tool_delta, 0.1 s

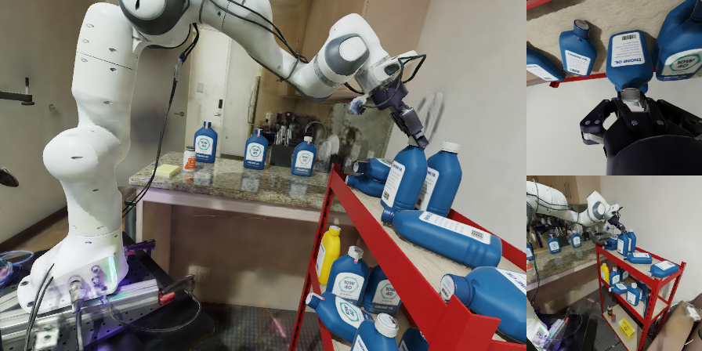R 398 36 643, 68 71 -19, 26 0 96, 41. Camera 342, 4 27 96, 99 -15 0

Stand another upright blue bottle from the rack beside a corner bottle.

R477500473500501500460
